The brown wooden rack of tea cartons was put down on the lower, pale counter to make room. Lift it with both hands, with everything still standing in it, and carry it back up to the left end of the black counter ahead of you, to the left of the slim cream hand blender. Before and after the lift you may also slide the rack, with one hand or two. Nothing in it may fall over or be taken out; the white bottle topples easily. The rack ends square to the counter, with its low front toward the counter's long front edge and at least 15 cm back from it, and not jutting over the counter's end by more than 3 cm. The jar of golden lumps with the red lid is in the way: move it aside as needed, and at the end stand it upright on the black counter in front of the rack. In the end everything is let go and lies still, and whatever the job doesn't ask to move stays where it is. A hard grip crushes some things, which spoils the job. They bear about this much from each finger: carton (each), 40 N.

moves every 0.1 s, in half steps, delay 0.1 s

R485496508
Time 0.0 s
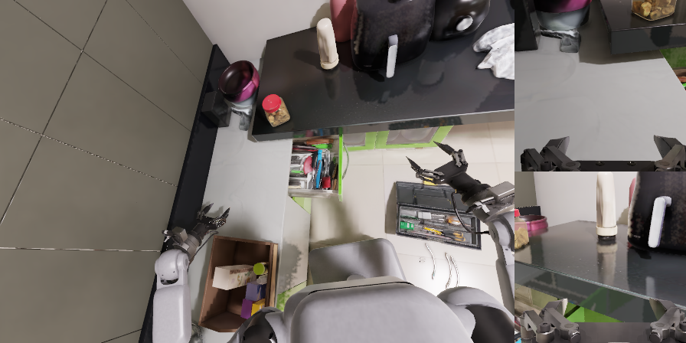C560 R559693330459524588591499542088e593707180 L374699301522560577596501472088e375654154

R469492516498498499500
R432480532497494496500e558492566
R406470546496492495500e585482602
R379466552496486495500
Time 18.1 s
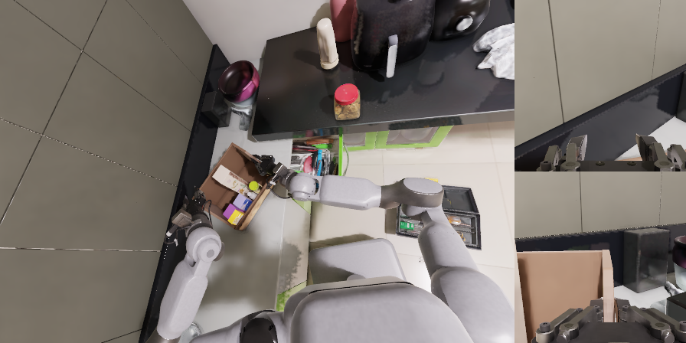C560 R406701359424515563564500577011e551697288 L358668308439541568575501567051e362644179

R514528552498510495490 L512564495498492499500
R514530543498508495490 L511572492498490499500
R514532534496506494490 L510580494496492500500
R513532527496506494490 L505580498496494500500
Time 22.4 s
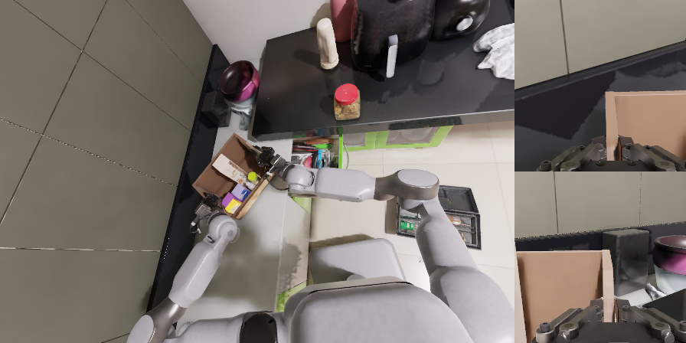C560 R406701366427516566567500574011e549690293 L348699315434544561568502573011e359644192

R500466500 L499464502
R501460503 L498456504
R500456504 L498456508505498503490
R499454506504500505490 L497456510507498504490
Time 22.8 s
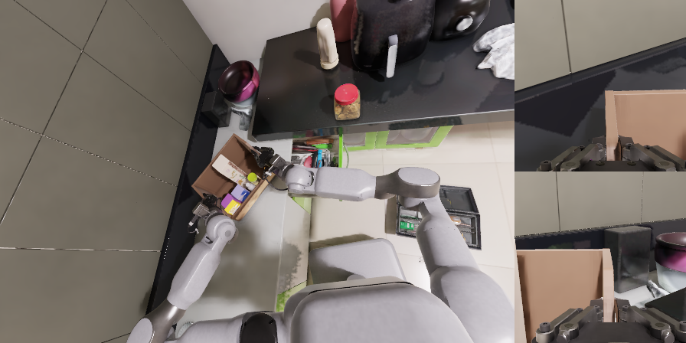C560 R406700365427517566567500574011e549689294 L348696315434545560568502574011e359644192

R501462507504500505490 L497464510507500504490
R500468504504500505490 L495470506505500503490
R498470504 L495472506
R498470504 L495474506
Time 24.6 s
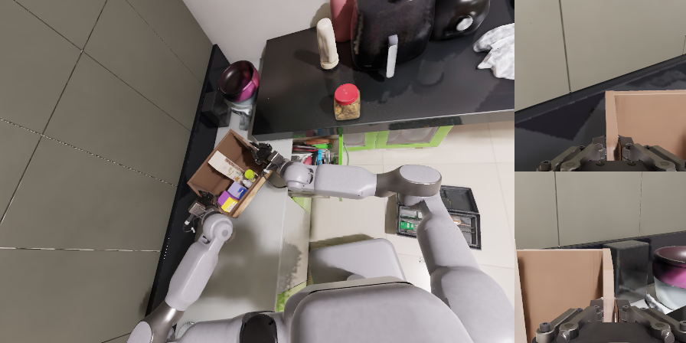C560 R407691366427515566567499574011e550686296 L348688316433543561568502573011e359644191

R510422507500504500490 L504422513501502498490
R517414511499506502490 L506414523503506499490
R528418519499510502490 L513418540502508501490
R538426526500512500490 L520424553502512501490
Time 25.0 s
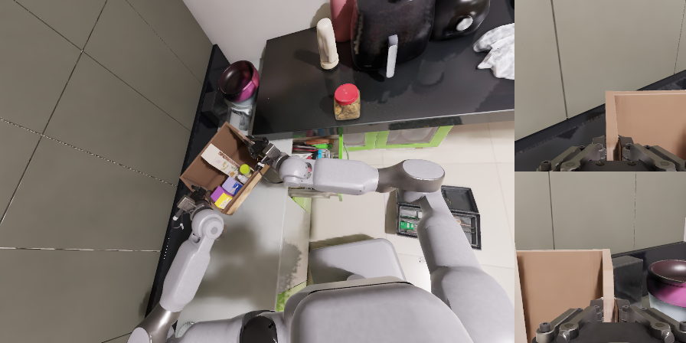C560 R411674369430515570571500571011e550681298 L350671322436542564572502570011e359643194

R551448533500516500490 L526446567500514500490
R556464536500518500490 L528462577501516498490
R566486543500520500490e524484506 L535486590499520497490
R567496544500522500490e525486504 L537496598500522500490
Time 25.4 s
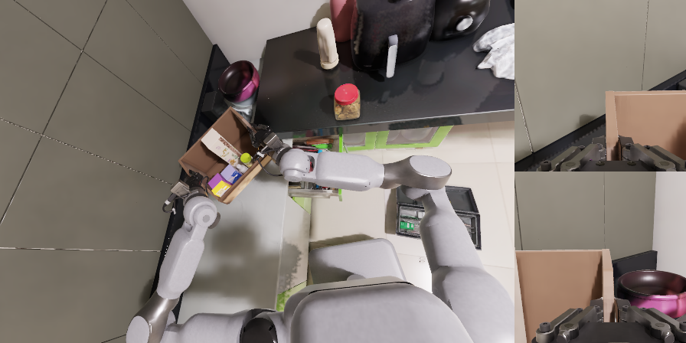C560 R423667377440514579580500561011e553679299 L356664338445542572580501560011e359643205

R576502548501524498490 L545500609500524500490
R578506549498526499490 L547506614498526499490e506482575
R582508551498528499490 L552508621498528499490e511478580
R582508551498528499490 L555504625498528499490
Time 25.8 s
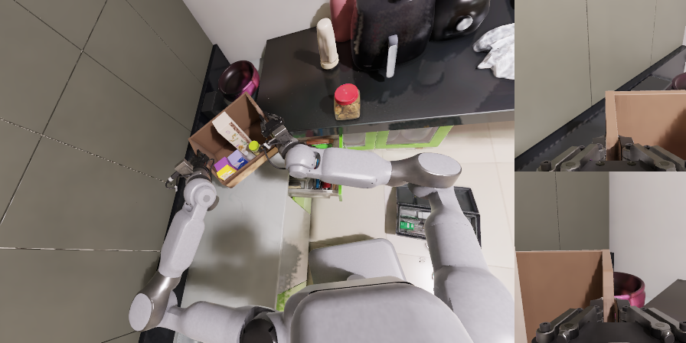C560 R439666387456514589590500544011e557678299 L366664362460542582590501543011e361641220

R584506555500528500490 L560504632498528499490
R583508556500530500490 L564504634498528499490
R580508555498530499490 L564506634498528499490
R576508553498530499490 L565508632498528499490
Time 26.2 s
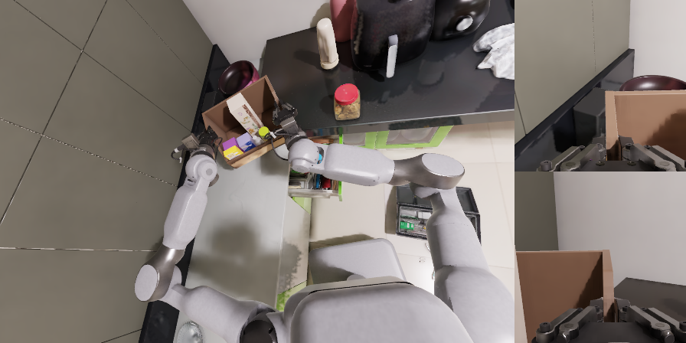C560 R454666397473514595596500527011e557679299 L377663385476542587597502526011e365639236

R571508550498528499490 L565508628499526497490
R567506548499526497490 L565508623499526497490
R562504545499526497490 L561506617499524497490e563474591
R557502543501524498490 L558504611501522498490e570470590
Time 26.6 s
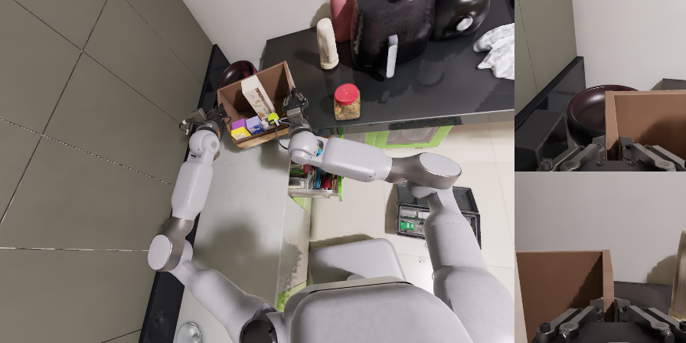C560 R470667407494515599600500506011e554678299 L393665413496542590600501504011e378636257

R550504539501522498490 L552500601500520500490
R544504536501520498490 L549500593500518500490
R535510532501518498490 L540508579501514498490
R529516526499514497490 L535516568499512497490
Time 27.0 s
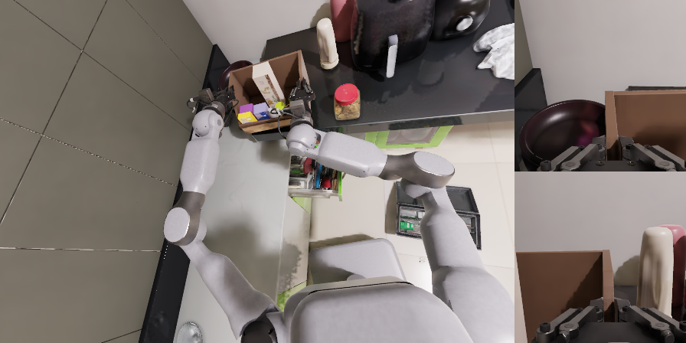C560 R478668414507514599600501493011e551677300 L402665429507542591600502492011e390634270

R523524521499512497490e489492503 L527524552499510497490
R519522516499510497490 L521522542499508497490
R509520509 L511522526
R504524505 L503522515
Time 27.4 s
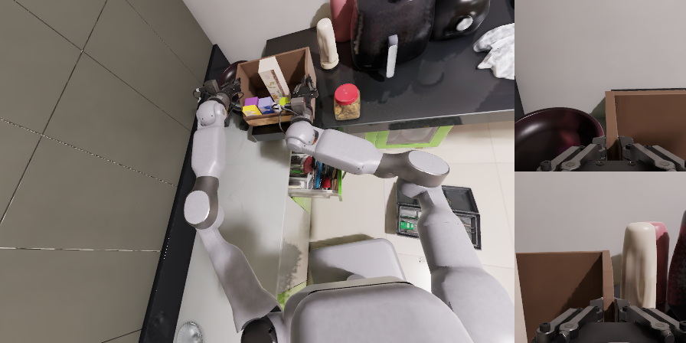C560 R482670417514514598599500486011e549676300 L408668437513542590599501485011e402636279

R499524502 L501518507
R498524499 L497520501
R497522496 L496516498500500500522
R496522495 L496514498498500499522
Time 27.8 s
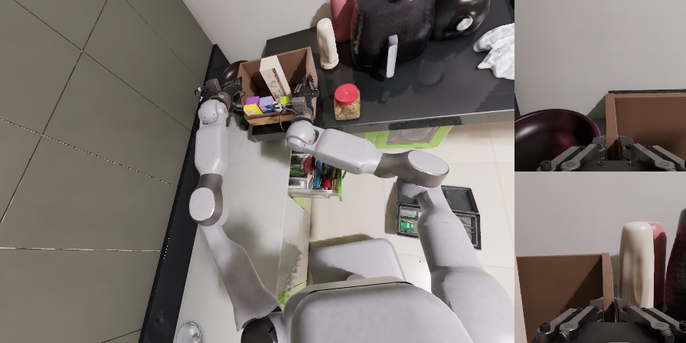C560 R483671418514514598599501486011e549676300 L407668438513541590599501485020e402637279

R495518497 L495516479497500501519
R495518497 L501518462496500500506
R495518497e503490504 L504522423e405478431
R496516495e504490505 L503526394e388478407
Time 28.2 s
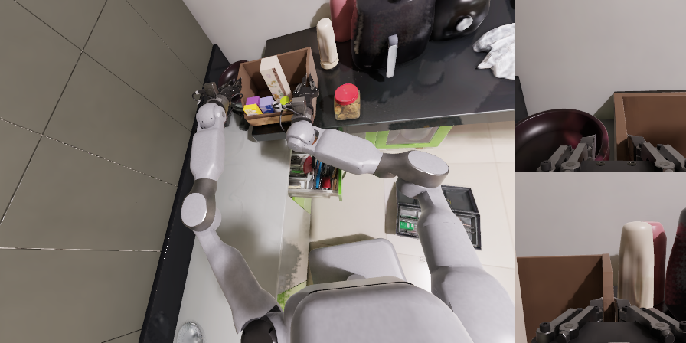C560 R483671417514514598599501486011e549676300 L405667432511540591599501487032e393636272

R495516497 L508554376498504499493
R496516498 L519580375501506498493
R496516498 L539612381502508496485
R496516498 L540630388502506496489
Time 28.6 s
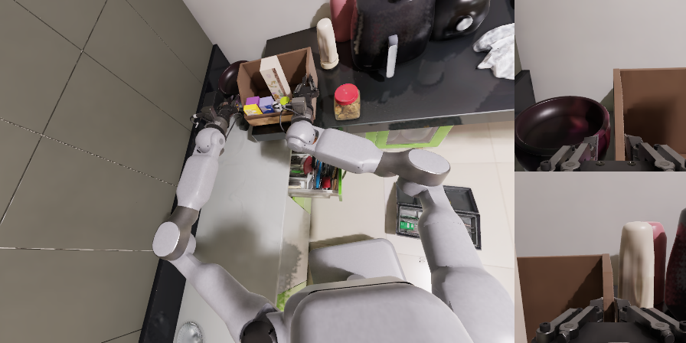C560 R483671417514514598599501486011e550675301 L403673410511534593599503487023e375637254

R496514498 L540642392502504496485
R496514498 L536640395502504496490
R496512498 L531628444497504496486
R496512498 L526616493495502497492
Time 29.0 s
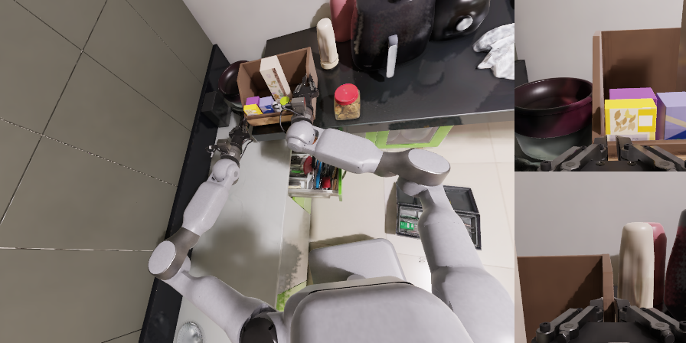C560 R483671417514513598599500486011e550674301 L408694395513528595599502486001e368644244

R496512498e503490504 L521576520
R496512498e503488504 L512554520492500498500
R496510498 L504534509492500498500e512494520
R496512498 L505530498494500499500e506492510
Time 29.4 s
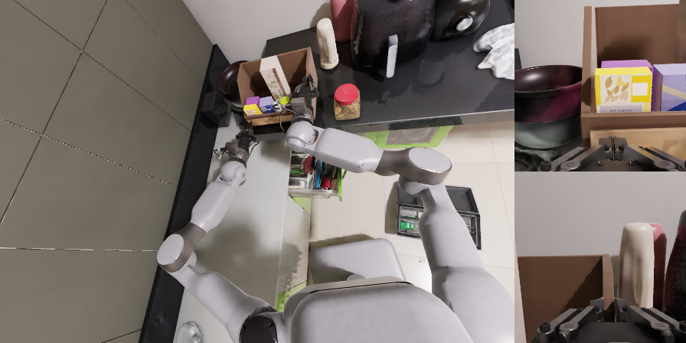C560 R483671417514513598599499486011e550673301 L409699399513528595599502486000e370646248

R496512498 L506530492
R498510499 L509532491494502499500
R498510499 L509530491494502499500
R498510499 L507530490494502499500
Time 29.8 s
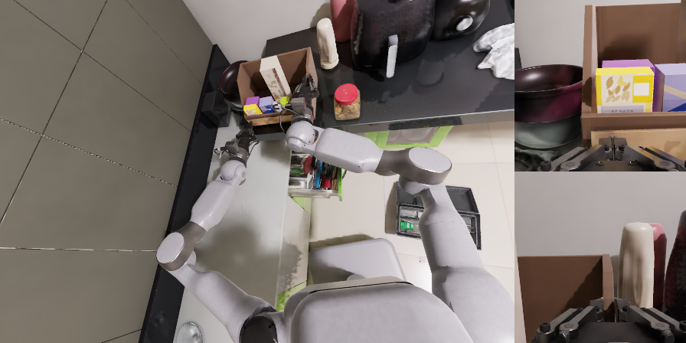C560 R483671417514513598599499486011e550673302 L409700399513529595599502486000e371646248

R496510498 L505522494
R496510498 L505516496
R498510499 L504510497
R498510499 L501504498
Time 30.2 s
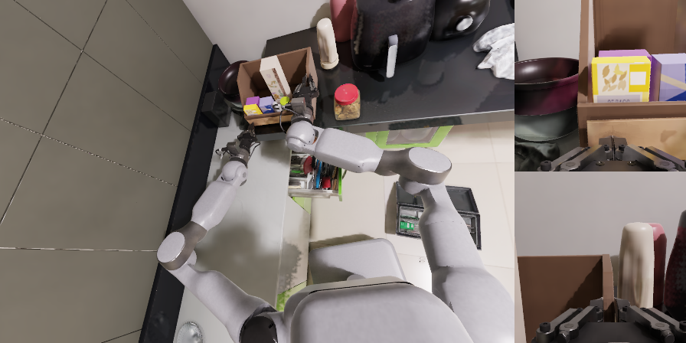C560 R483671417514513598599499486011e550673302 L410702398514530594599501485000e371646248

R498510499
R496510498
R496510498
R498506499499500502522
R496500498499500502522
R494498481499500502519
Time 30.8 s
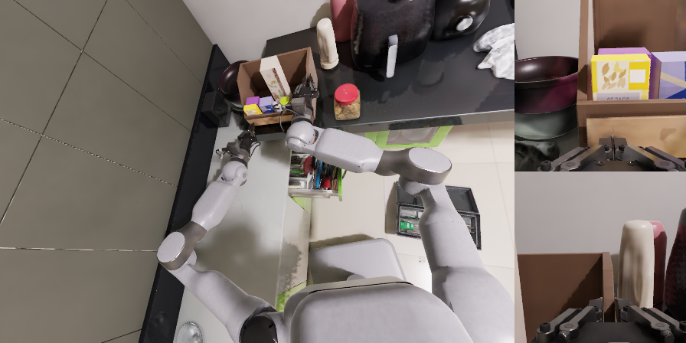C560 R483673417514515598599499486026e550674301 L410702398514531594599501485000e371646248

R491490464502500501506
R478508430499498502496
R473526405497498501495
R454556397495496502486 Le502486505
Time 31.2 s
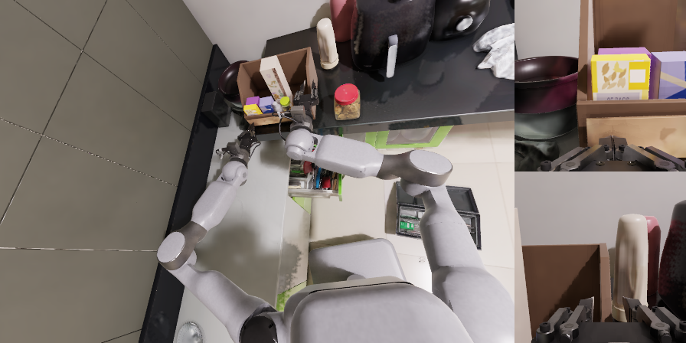C560 R481676405515516597599499485028e550679299 L410702398514531594599501485000e371646249

R451576403493496501489e478568468 Le504486506
R450588409492498503484e468576461
R450594409491498504489
R468576461494498504485
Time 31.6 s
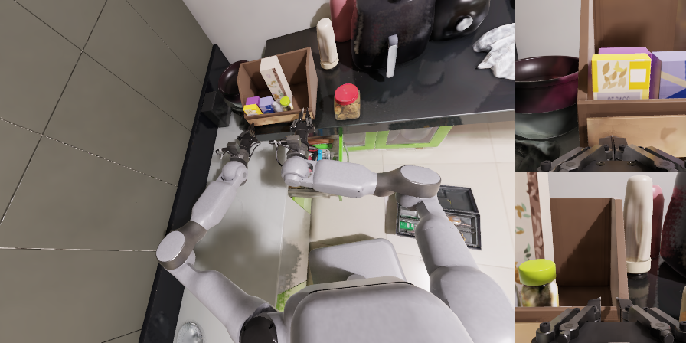C560 R472693387514521597599499486009e547690293 L410702398514531594599501485000e371644249

R486572509495498502491
R508532538e492514489
R508512533e490510493
R502496523 L503500508
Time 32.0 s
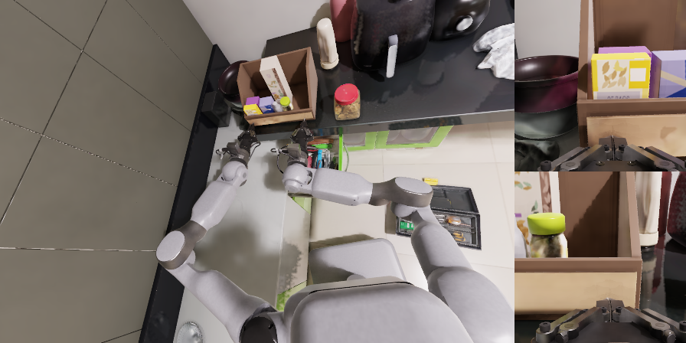C560 R471704390514525596599499486000e544697289 L410702398514531594599501485000e371644250

R500490518 L505500516
R498488517 L503500520
R499488520 L500500518
R503486529 L501502525
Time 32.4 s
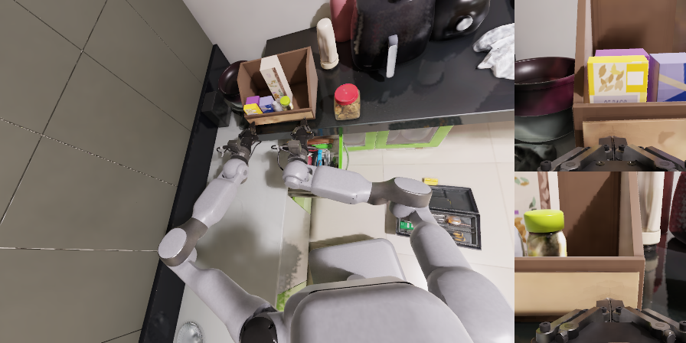C560 R471704393513525596599498487000e544697289 L411702402514531594599501485000e373644253

R504486536 L501502532
R506488541 L502500539e525496535
R506488546 L501500541e526496536
R507488548 L501498546
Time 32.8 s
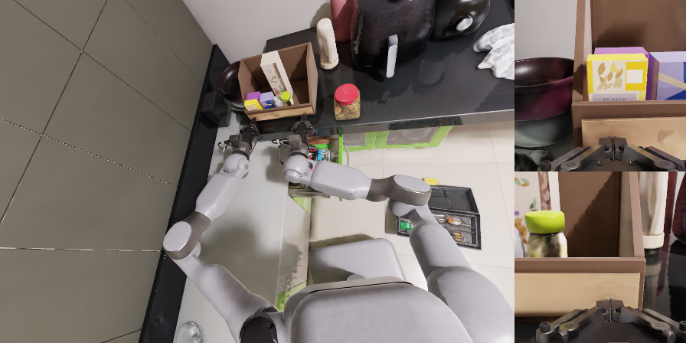C560 R472704399513525596599498487000e543695290 L413703408514531594599501485000e377645258

R508488549 L500498547
R509488548 L499500545
R509488548 L499500545
R507488547 L499500545
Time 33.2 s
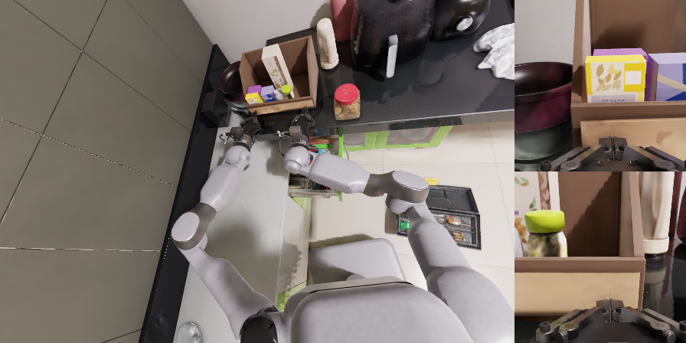C560 R473704409513525596599498487000e541691292 L414702418514531594599501485000e384646265

R508488549 L501500546
R509488548 L499500545
R509488548 L500500543
R506488541e489468517 L499500538
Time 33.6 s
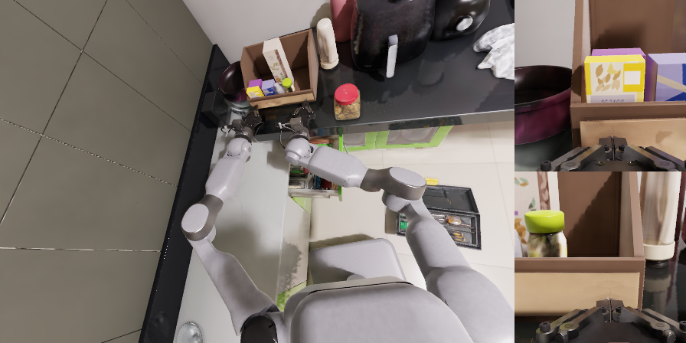C560 R474704417513525596599498487000e539688294 L415702425514531594599501485000e389648271

R507488535e491466518 L497500532
R504484527 L495502522
R502486519 L494502515e520494515
R499486506 L495502504e508488506
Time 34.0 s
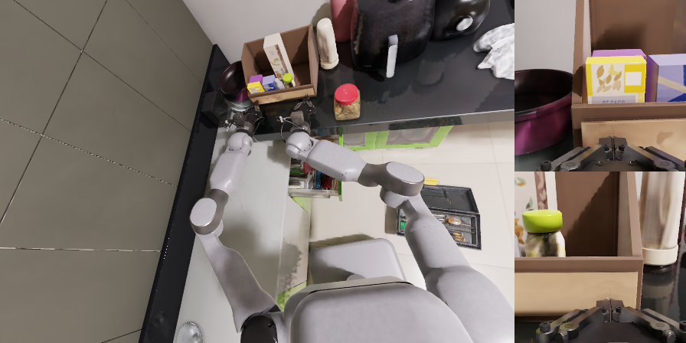C560 R475704421514525596599498486000e538685296 L415703430514531594599500485000e394649274

R496486498 L496496495
R497486496 L496496495
R498488499e504486506 L495498497
R501492503e504486506 L494500499
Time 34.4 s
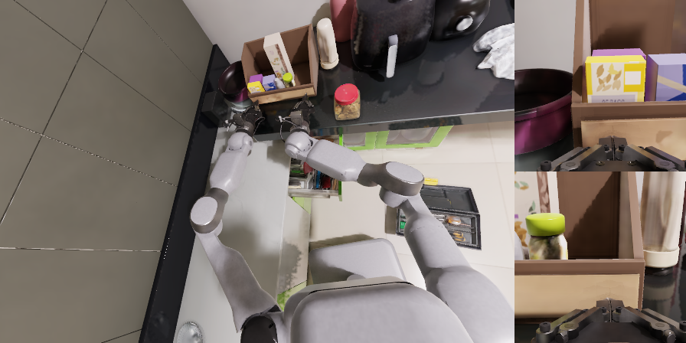C560 R475704421513525596599499487000e538684296 L416702430514531594599501485000e394647275

R500484504 L494500499
R500484504 L494500499
R501486503 L494500499
R501490503 L496500500
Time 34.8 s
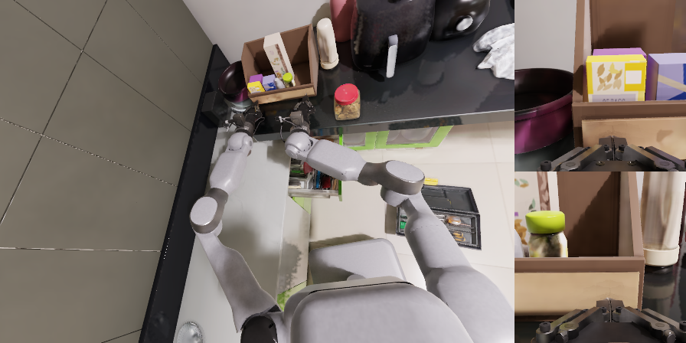C560 R475703421513524596599499487000e538683297 L415702429514531594599501485000e394647275

R501494503
hold
hold
hold
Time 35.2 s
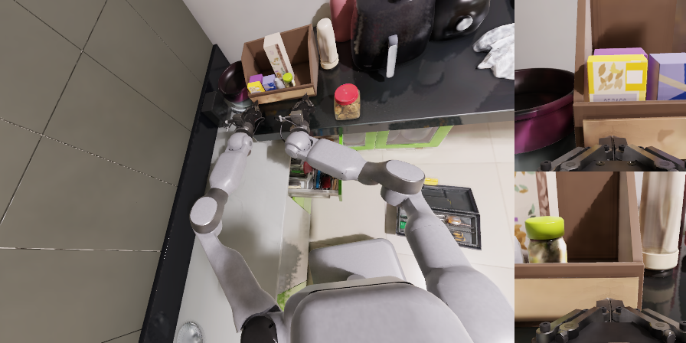C560 R475702421513524596599499486000e538683297 L415702429514531594599501485000e394647274

hold
R499484493500500500514 L497496492500500500514
R497470487500500500507 L497494485500500500507
R493434474500500500517 L495488466500500500512
R491408461499500502511 L498482452500500500507
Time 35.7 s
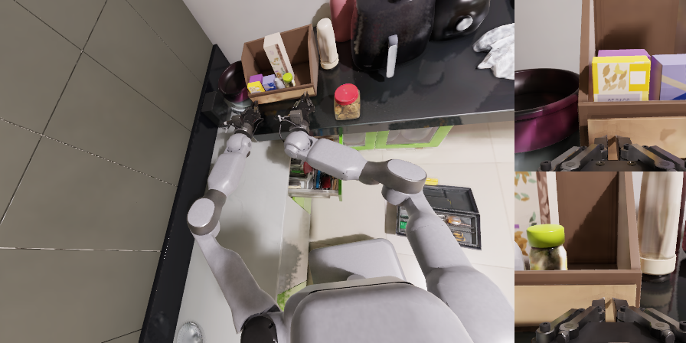C560 R475694418515524596599498485012e541681298 L413700425513531594599501486010e389644270

R491380448501498503526 L490468436498502499524
R494370441501494503520 L488458427496502498520
R532404429493482501530 L475444426496502500534
R570438417487472500520 L476438429495502502524
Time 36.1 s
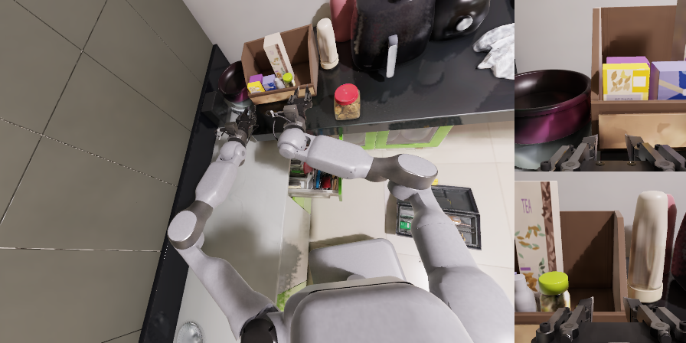C560 R480674405507528596600498493044e555678298 L408692411513533593599501486043e378637258

R603468414484470501527 L471434433496502500534
R597478408484464501518 L474436437496502500523
R599484407484464501525e684468440 L476448447497502501526
R606486408484466501517e683448421 L482454457497502501516
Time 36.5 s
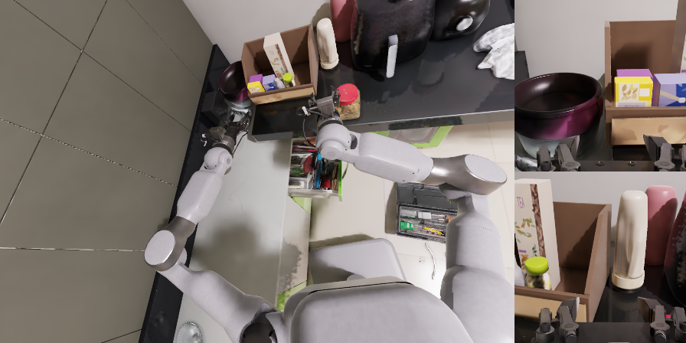C560 R499672391488540591599499513069e583676290 L402681401513536593599501486074e371632248

R593496420489472499518 L491472470497502501514
R588512430492478498511 L497478480498500499507
R555532450492486498507 L503492490
R540524471e556460452 L502496496
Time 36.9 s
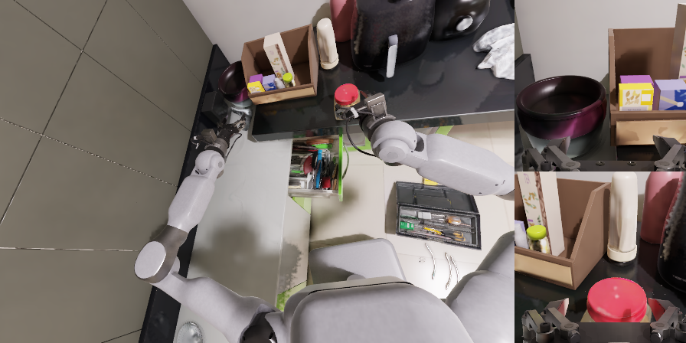C560 R517674377475546585596499529087e609668275 L400677396513537592599501486087e369630242

R508516484e528468481
R505506494
R495500497
R495500497
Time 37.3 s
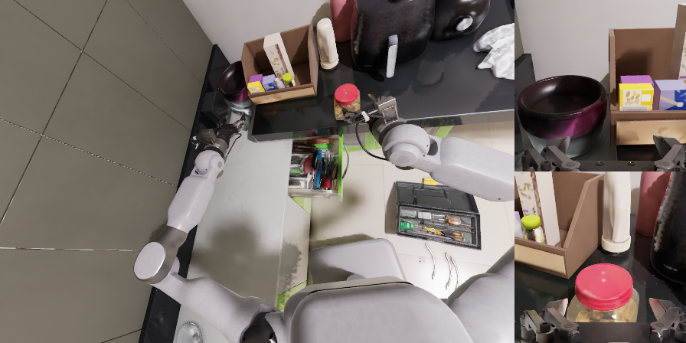C560 R518676376475546585596499529087e613665272 L400677396513537592599501486087e369629242

R495500497
R496500498
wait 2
R494508512
R492514525
R489526548e484490523
R486534567e477488531
R490532562
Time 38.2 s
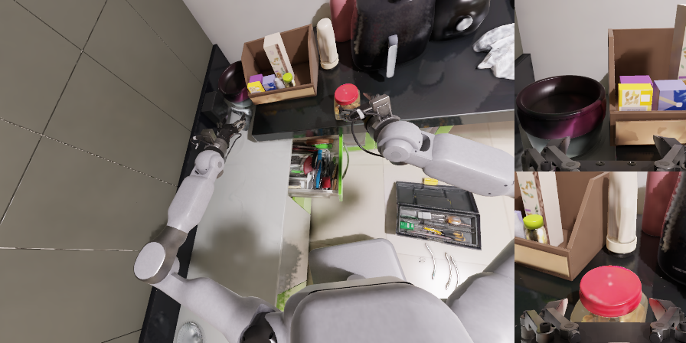C560 R514681385473546585595499530087e610665276 L400677396513537592599501486087e369629242

R495526549
R497520537
R497518532e492480516
R497516528e494472515
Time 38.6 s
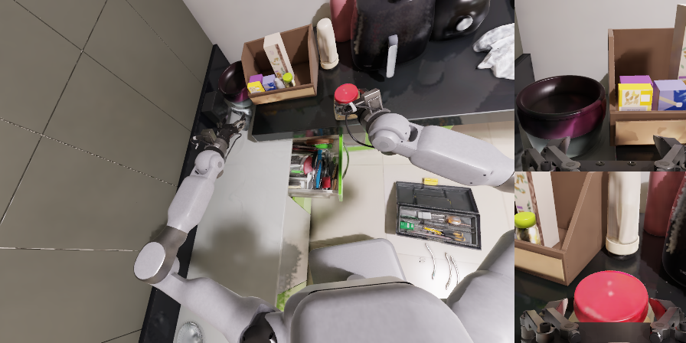C560 R512684392474546585595500530087e607665280 L400677396513537592599501486087e369629242

R496512525
R499506515500500500479
R501500507500500500479
R504494502500502500483e504476502
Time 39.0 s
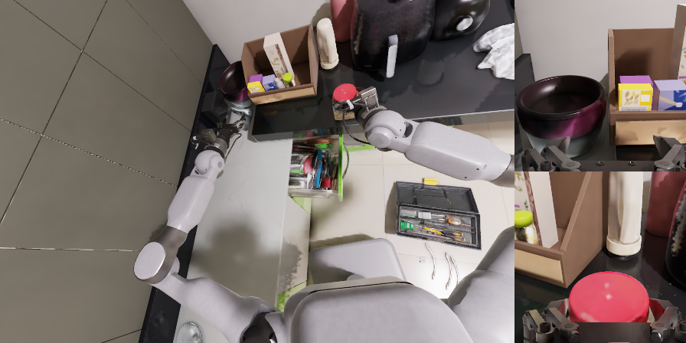C560 R511686394473547584595500530084e606661282 L400677396513537592599501486087e369629242

R505486503500502500483e505470503
R507476504501500498483
R507466504
R506472505
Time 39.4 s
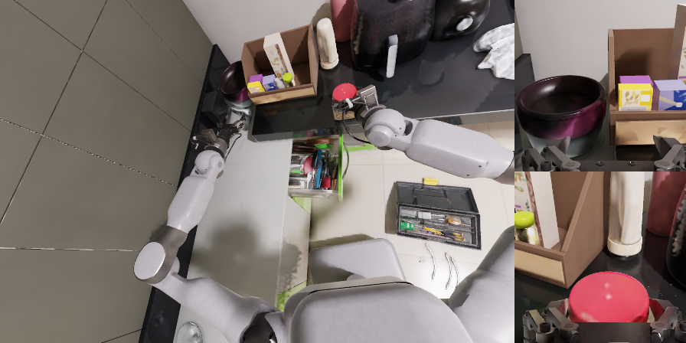C560 R511684394473548584595499531084e606658282 L400677396513537592599501486087e369629242

R506482505
R507490504
R507492504
R507492504
R505492503
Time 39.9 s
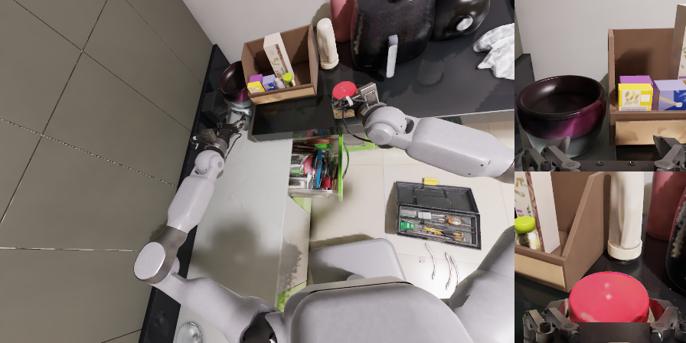C560 R511682394474547584595499530084e606657282 L400677396513537592599501486087e369629242

R504494502
R502496501
hold
hold
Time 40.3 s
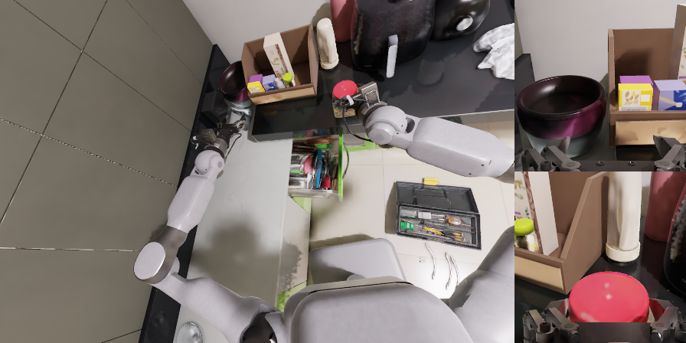C560 R511681395474547584595499530084e605658284 L400677396513537592599501486087e369629242

R482498504500498500490
R465498507500496500490
R419500512500488500490
R388502517500482500490
R363502522499480502490e421488558
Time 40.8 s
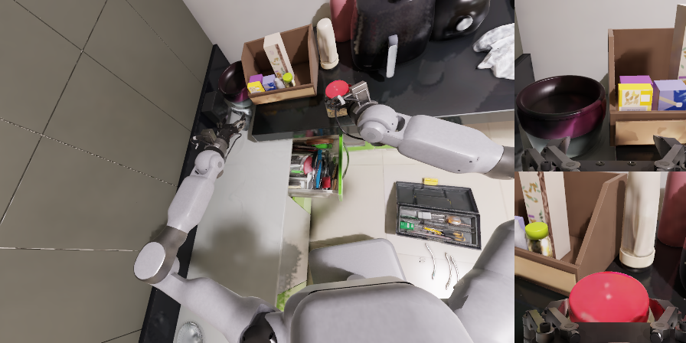C560 R498681397468546582593499537084e598657289 L400677396513537592599501486087e369629242

R358500526500480500490e412482558
R355498529500478500490
R356502527500478500490
R360504527498480499490
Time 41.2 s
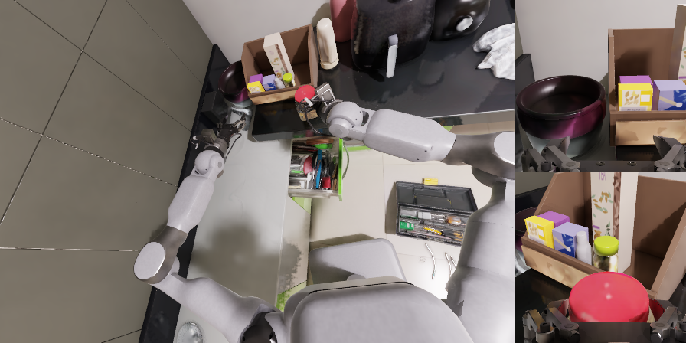C560 R464680402453546575585499553084e577655300 L400677396513537592599501486087e369629242

R362504528498480499490
R391516525500486500490
R424534521500490500490
R466542514e467486508
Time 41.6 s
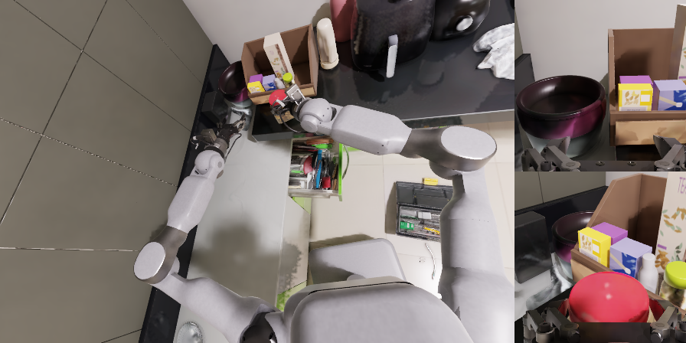C560 R444683405446546570579500562084e563653305 L400677396513537592599501486087e369629242

R487536507e487484504
R498518504498500499514
R496506500500500500505
R496506495
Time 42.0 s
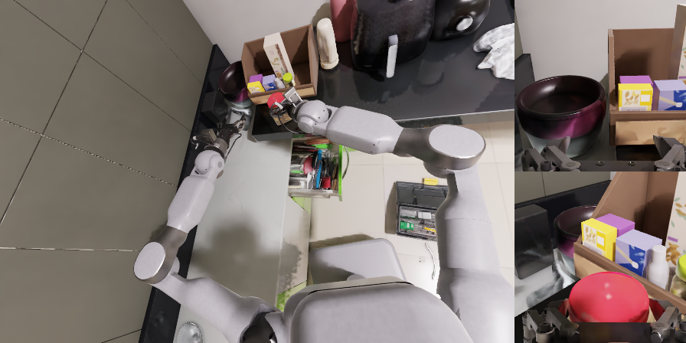C560 R443686407446546570579500561086e560651305 L400677396513537592599501486087e369629242

R496508495e497490501
R496510495e497490501
R497510496
R497508496
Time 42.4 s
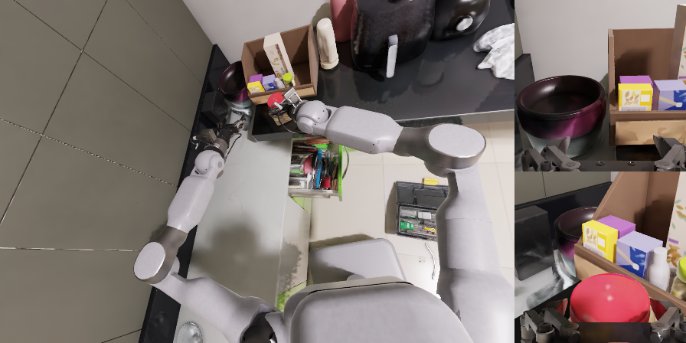C560 R443686406446546570579499561087e560650305 L400677396513537592599501486087e369629242

R497506496
R499506497
R498504499
hold
hold
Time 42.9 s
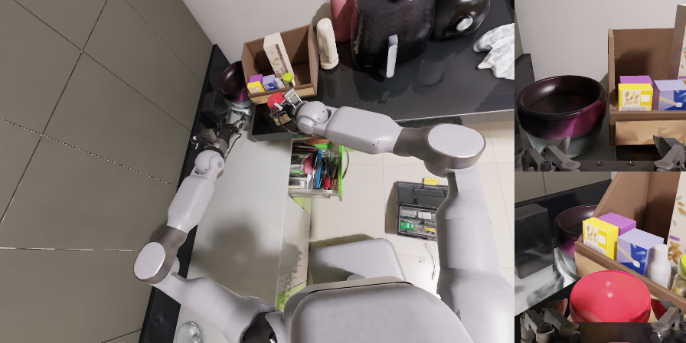C560 R443687406446546570579499561087e561650305 L400677396513537592599501486087e369629242

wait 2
R504492493
R508484484
R518474478
R524468476
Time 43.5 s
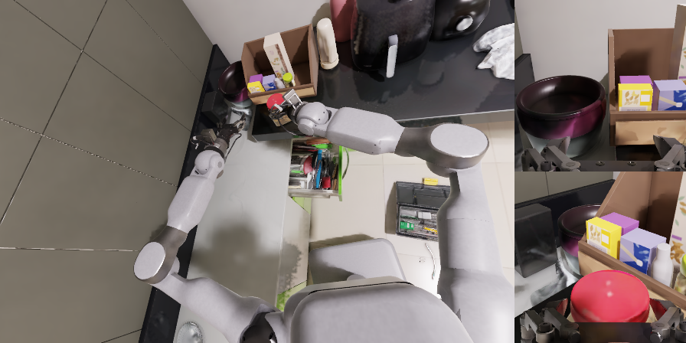C560 R444685403446547570579500562087e564648305 L400677396513537592599501486087e369629242

R538450457e555462490
R549434440e572452483
R554420434
R551428427
